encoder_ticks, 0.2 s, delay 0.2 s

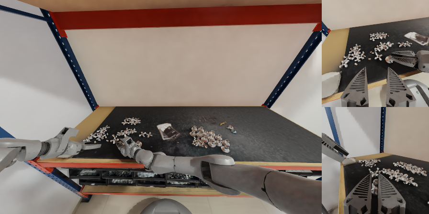R joints -13 -2 -90 -67 46 5 -19, 503 371 70, 56 78 -27, 82 -58 0, 22. L joints 86 42 -48 -123 -20 63 -49, 428 494 136, 62 -17 -76, -26 -97 0, 75. Base. Camera 59 26 664, 85 3 -53, 2 -100 -2
1902,2023,1019,1285,2566,2107,1835,22,3021,2525,1498,650,1816,2763,1494,75,0,0,2048

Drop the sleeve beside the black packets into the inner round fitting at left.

1991,1862,1034,996,2677,1887,1786,23,3021,2525,1498,650,1816,2763,1494,76,0,0,2048
